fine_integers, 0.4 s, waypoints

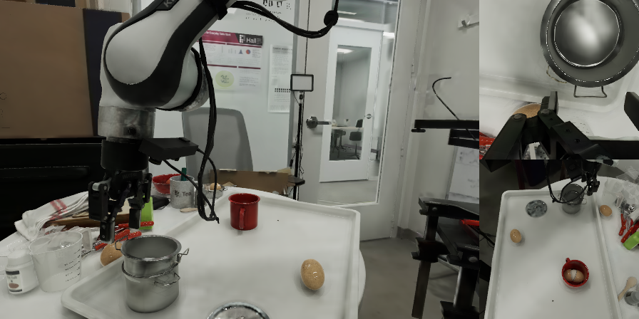R 711 171 117, 3 11 -99, -19 98 10, 69. Camera 350 485 331, 39 -90 -18, -92 -40 1
71136,17050,11749,-2970,30780,1606,6949

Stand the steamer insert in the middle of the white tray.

71584,17527,10324,-3012,30651,1579,6959
